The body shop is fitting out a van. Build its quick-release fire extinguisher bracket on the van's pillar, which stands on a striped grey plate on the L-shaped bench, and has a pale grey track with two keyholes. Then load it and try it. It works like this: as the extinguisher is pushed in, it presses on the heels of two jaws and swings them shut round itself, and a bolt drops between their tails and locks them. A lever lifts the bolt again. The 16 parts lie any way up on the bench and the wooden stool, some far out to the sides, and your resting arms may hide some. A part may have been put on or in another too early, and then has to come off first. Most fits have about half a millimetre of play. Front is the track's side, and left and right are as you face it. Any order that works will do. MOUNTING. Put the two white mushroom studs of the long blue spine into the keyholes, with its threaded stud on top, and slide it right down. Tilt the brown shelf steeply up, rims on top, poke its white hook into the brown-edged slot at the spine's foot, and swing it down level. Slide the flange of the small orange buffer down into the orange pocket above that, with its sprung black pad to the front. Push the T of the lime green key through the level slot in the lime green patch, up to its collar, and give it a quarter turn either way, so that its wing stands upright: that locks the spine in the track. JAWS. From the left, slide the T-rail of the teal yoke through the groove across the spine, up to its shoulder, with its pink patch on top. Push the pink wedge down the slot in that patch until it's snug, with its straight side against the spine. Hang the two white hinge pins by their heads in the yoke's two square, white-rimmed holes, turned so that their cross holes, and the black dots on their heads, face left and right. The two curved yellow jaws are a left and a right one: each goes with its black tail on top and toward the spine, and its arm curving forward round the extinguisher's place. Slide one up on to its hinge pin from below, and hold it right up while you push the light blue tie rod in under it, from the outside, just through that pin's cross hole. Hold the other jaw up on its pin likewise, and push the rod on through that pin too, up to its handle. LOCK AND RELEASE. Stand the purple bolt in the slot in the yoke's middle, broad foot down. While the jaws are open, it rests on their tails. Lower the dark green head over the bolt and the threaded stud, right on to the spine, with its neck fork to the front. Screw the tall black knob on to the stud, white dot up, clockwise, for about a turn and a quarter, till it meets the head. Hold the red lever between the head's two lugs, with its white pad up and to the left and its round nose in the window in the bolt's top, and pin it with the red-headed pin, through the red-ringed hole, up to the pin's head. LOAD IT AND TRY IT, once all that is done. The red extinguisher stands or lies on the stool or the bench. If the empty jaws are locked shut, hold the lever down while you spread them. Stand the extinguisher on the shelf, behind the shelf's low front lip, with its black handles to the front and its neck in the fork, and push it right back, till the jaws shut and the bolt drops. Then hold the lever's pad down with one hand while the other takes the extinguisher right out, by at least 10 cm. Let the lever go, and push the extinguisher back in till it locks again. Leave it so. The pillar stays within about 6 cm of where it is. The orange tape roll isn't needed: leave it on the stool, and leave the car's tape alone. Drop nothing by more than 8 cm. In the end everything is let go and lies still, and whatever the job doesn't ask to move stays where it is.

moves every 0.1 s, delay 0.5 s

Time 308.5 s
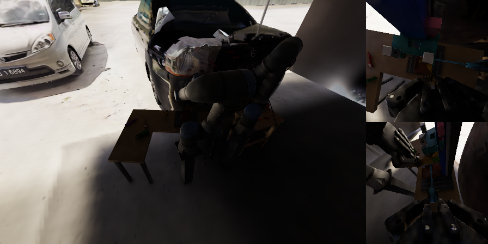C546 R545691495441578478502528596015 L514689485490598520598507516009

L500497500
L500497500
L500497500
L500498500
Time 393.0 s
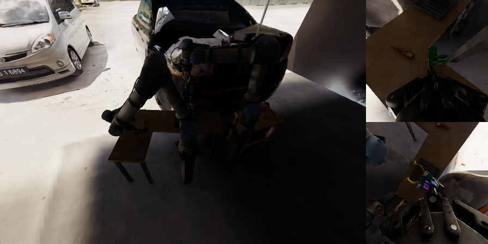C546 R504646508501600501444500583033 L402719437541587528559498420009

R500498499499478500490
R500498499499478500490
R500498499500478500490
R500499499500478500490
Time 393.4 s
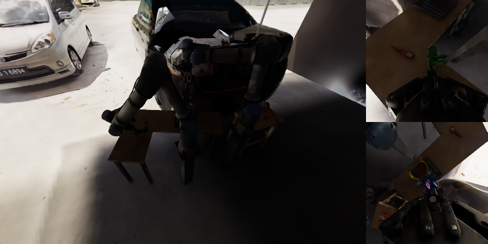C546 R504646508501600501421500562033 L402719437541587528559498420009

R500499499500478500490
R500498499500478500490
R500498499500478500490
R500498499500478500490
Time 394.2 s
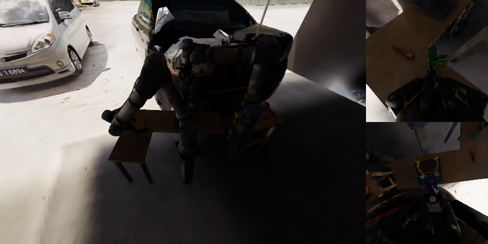C546 R504646508501600501401501514033 L402719437541587528559498420009

R500499499500478500490
R500499499500486500490
R500499499500494500490
hold
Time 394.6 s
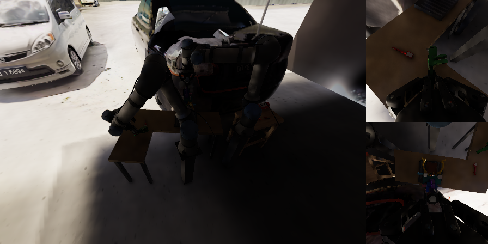C546 R504646508501600500401501486033 L402719437541587528559498420009

hold
hold
hold
R500499499499480500490
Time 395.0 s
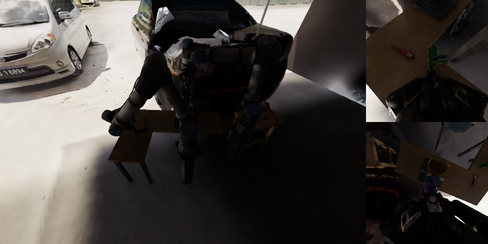C546 R504646508501600501407501464033 L402719437541587528559498420009

R500498499499460500490
R500498499499445500490
R500498500500445499490
R500498500500445499490
R500499500501445499490
R499499500500446499490
R499499499500446499490
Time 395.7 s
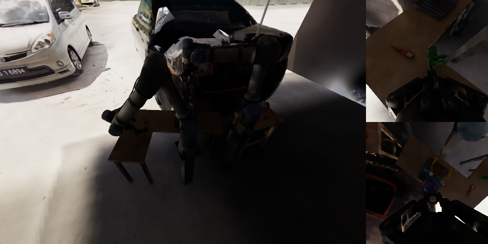C546 R504646507501600500422501438033 L402719437541587528559498420009

R499499499500446498490
R499499499501446498490
R499499499502446498490
R500499499502446498490
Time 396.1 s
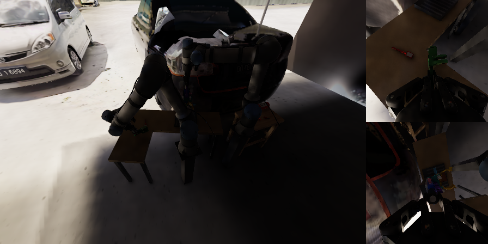C546 R504645508501600501480502402033 L402719437541587528559498420009

R500500500502445498490
R500500500501445497490
R500500500500445497490
R500500499500446497490
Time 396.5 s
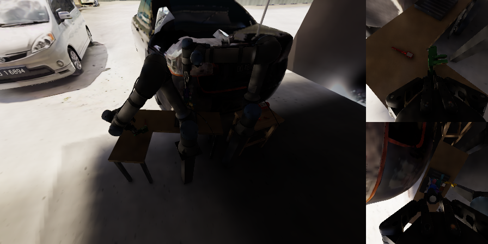C546 R504645508502600504547502412033 L402719437541587528559498420009

R500500499499466498490
R501500500500486499490
hold
hold
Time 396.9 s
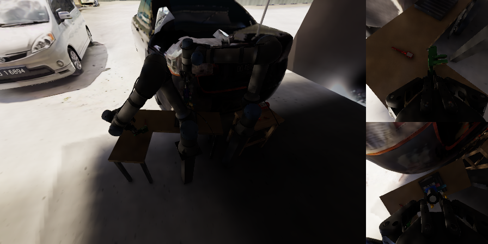C546 R503645508501600507593502462033 L402719437541587528559498420009

hold
hold
R501500500500478498490
R501500500500456497490
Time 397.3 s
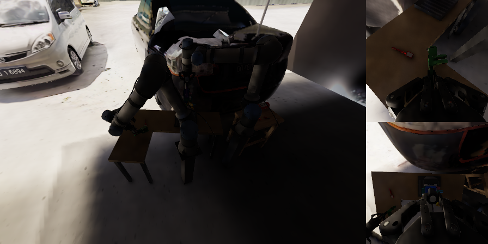C546 R503645507500600507600500500033 L402719437541587528559498420009

R501500500500439495490
R501500500500440496490
R501500500501440496490
R501500501500441496490
R501500501501440495490
R501499501500440495490
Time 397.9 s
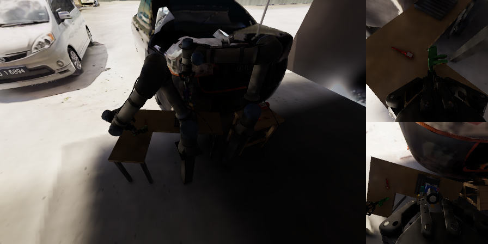C546 R503645507500600507594498533033 L402719437541587528559498420009

R500500501501440496490
R500499500500440495490
R500499500500440495490
R501499500500440495490
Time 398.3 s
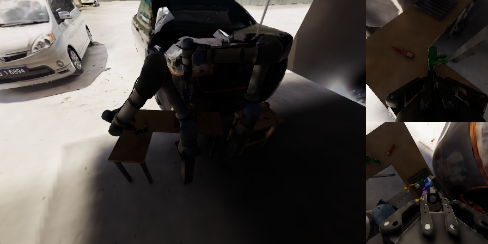C546 R503644507500600507545494589033 L402719437541587528559498420009

R500500500500440496490
R500500500500440496490
R501500500500440495490
R501500501500441495490
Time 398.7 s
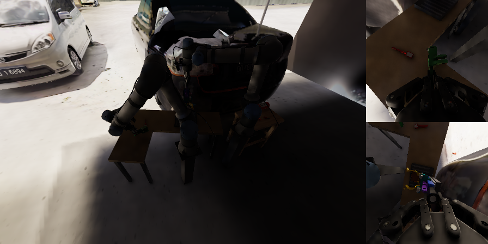C546 R504644507500600507470493595033 L402719437541587528559498420009

R502500501501441494490
R502500501501441495490
R502500501501440495490
R501500501501440497490
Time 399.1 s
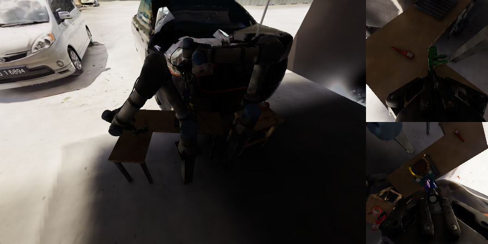C546 R503644508499600507408497539033 L402719437541587528559498420009

R501500501501441497490
R501500501501441497490
R501500501501441495490
R501500501501440495490
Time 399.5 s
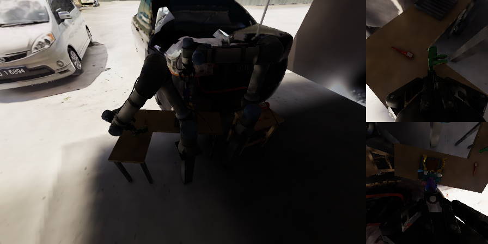C546 R503643508499600508403502474033 L402719437541587528559498420009

R502500501501441495490
R501500501501440495490
R501500501501441495490
R500500501501440495490
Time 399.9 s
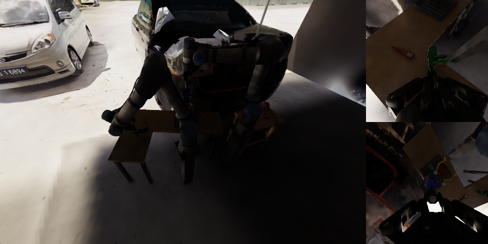C546 R503643507497600508448505415033 L402719437541587528559498420009

R500501500501441495490
R500501500501440495490
R501501500501440495490
R501501501501440494490
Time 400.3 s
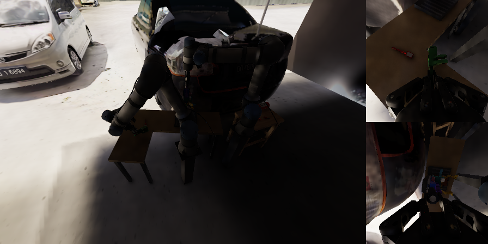C546 R503643507497600507522507403033 L402719437541587528559498420009

R501502501501440494490
R501502501502440494490
R502502500501440495490
R502502501501440495490
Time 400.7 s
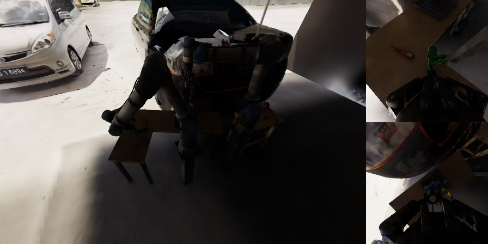C546 R503642507497600507588505453033 L402719437541587528559498420009

R502501501501440496490
R501501501502441496490
R501501501501463498490
R501501501500484499490
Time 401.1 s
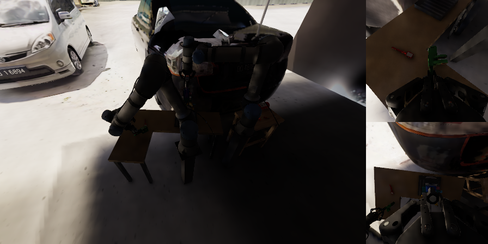C546 R503642507498600507598500518033 L402719437541587528559498420009

R501501501
hold
R501502500
R501502501
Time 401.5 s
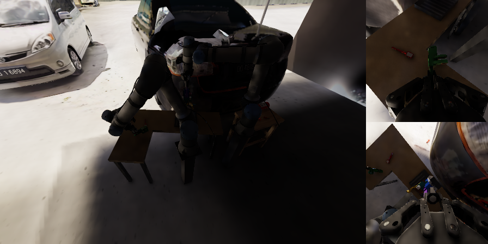C546 R503642507497600507561496579033 L402719437541587528559498420009

hold
hold
hold
R501500500
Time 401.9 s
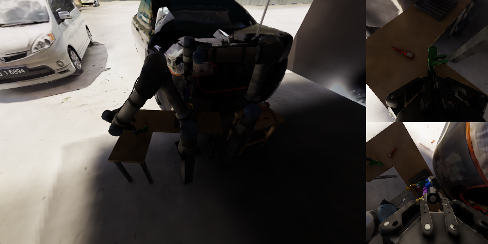C546 R504642507497600507555496584033 L402719437541587528559498420009

hold
R501499500
R501498501
R500497501501500500490
R500497501
R500497501
R500497500502500499490
R501497501503500498490
R501497501504500498490
R501498501
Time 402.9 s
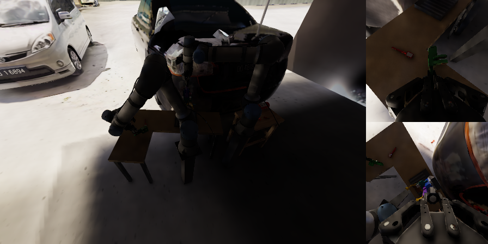C546 R504641507497600507555496584033 L402719437541587528559498420009

R501498501
R501498501
R501497501
R500497501
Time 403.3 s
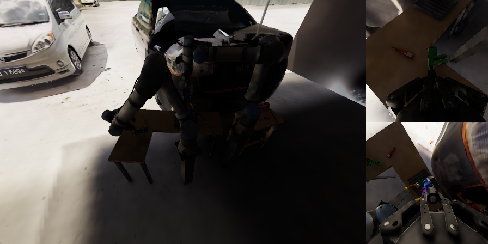C546 R504640508499599510555492583033 L402719437541587528559498420009

R500497501501500499490
R500498501502500498490
R501498502503500497490
R501499501504500497490
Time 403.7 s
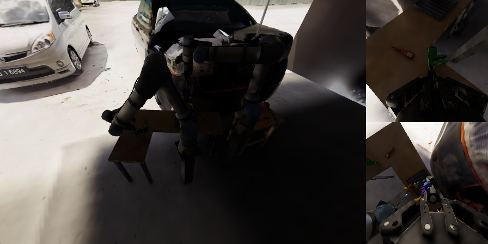C546 R504639508499599511555491583033 L402719437541587528559498420009

R501498502504500497490
R500498501504500497490
R500498502504500498490
R500499501504500498490
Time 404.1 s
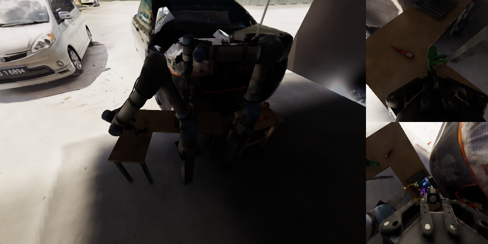C546 R504638508500599513555489583033 L402719437541587528559498420009

R501499502504500497490
R501499501504500497490
hold
hold
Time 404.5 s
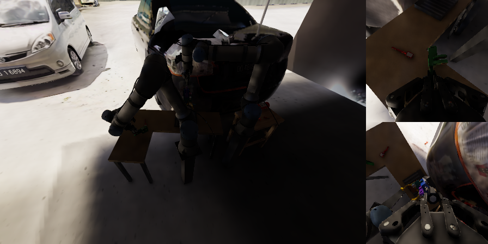C546 R505637509503598518554483582033 L402719437541587528559498420009

hold
hold
R506503498497500502490
R521506495492502509490
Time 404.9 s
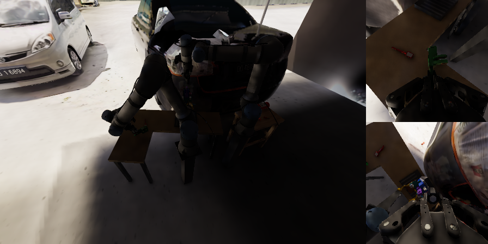C546 R505636510506597523554477581033 L402719437541587528559498420009

R539508489486504518490
R551509482483504525490
R552508477484503527490
R545507477487501525490
R530503483492501517490
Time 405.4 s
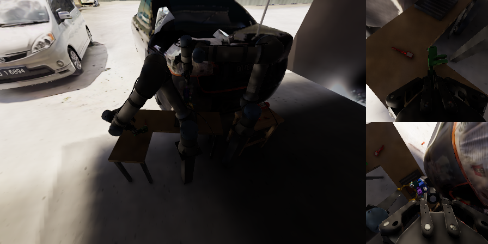C546 R506637509505598521554480581033 L402719437541587528559498420009

R514501492496500508490
R503499498
hold
hold
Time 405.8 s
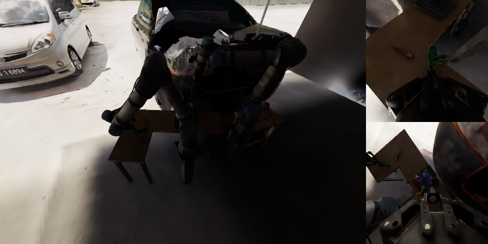C546 R523641503477597502559512580033 L402719437541587528559498420009

hold
L503498503
L509494509500498497491
L520486519501496492491
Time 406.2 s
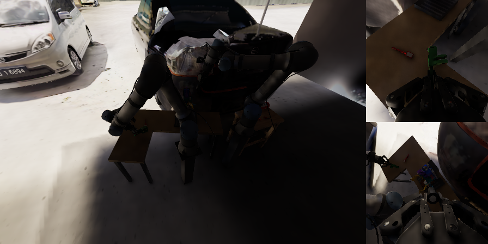C546 R529641500466594497557523579033 L402719437541587528559498420009

L531478528501493487491
L541470535500492484491
L550463540498490481491
L558455543497489478491
L564448545495488475491
L569443545493487473491
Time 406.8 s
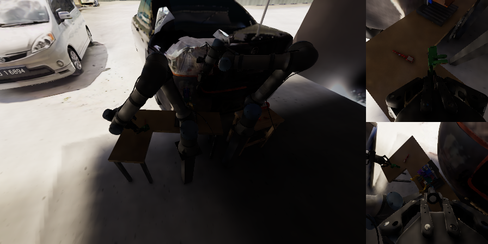C546 R529641500466594497557523579033 L406716441546584530562494422009

L572438544491487471491
L573434540489488470491
L573432537486489469491
L570432533484490470491
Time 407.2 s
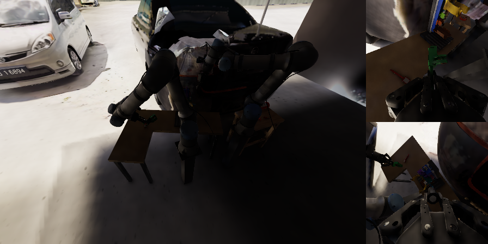C546 R529641500466594497557523579033 L425702456561571535568476430009

L567434529483490471491
L563436524482492472491
L557441520482493474491
L550447516483495476491
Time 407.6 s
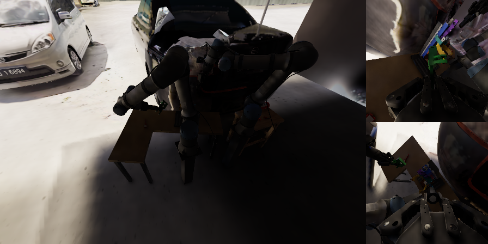C546 R529641500466594497557523579033 L451680471578549539563444446009

L542455513484496480491
L535463510486497484491
L525472507490498489491
L515483504494499493491
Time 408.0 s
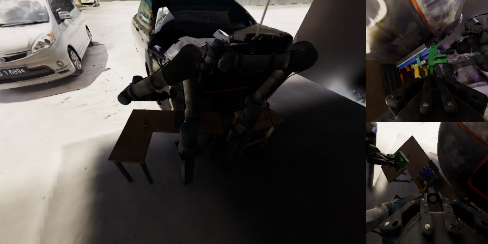C546 R529641500466594497557523579033 L475656481587527541541415468009

L507493501497500496491
L502498501
hold
hold
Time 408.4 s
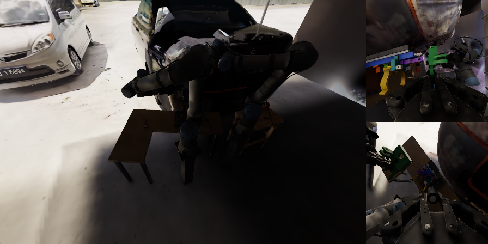C546 R529641500466594497557523579033 L490640486590513541520403487009

hold
hold
L510509507498497496491
L531527518494493488491
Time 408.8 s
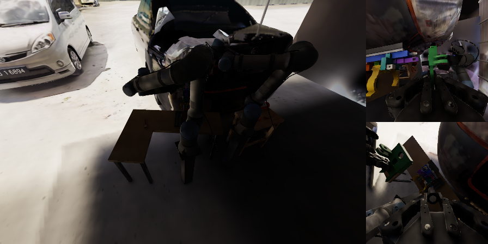C546 R529641500466594497557523579033 L493637487591510541515402491009

L540534521492492485491
L527523513495495489491
L508507504498499497491
hold
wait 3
